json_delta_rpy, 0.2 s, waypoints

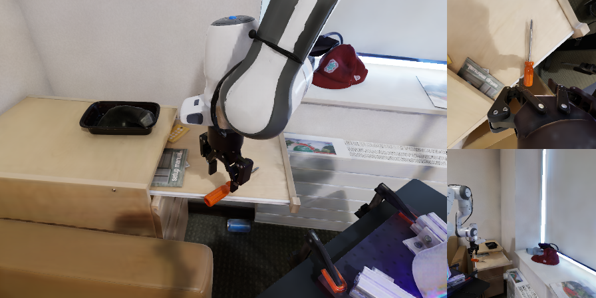R 421 170 33, -2 0 -100, -99 -16 2, 67. Camera 78 429 480, 62 -46 -64, -56 -83 6

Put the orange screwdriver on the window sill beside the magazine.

{"arm": {"position": {"x": 7.1, "y": -1.1, "z": 1.3}, "rotation": {"roll": 0.0, "pitch": -1.0, "yaw": 1.0}, "grip": 0.78}}
